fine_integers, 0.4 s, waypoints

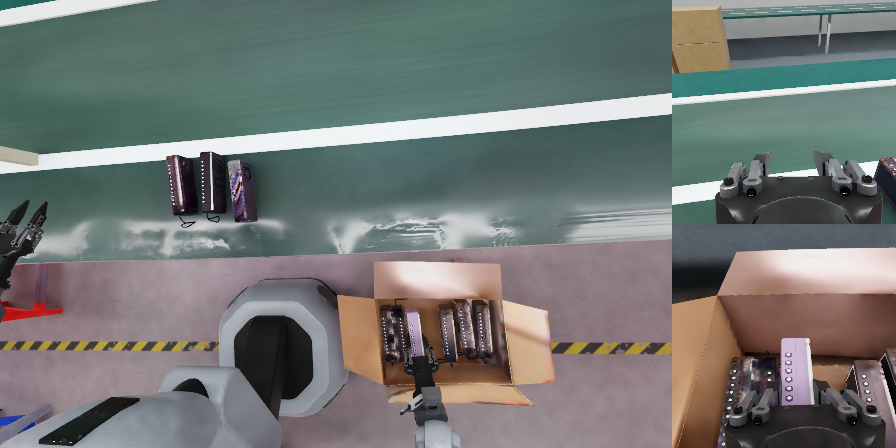R 97 -531 -132, 63 10 -77, 9 -99 -6, 34. L 485 307 243, 88 -12 -47, -13 -99 0, 48. Camera 403 -503 954, 1 17 -99, -4 -98 -17
9670,-53094,-13239,-28756,-953,-10341,3378,48516,30744,24349,26247,-1716,15824,4809

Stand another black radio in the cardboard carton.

9633,-53193,-16286,-28449,-662,-10311,0,48513,30725,24357,26230,-1734,15820,4882
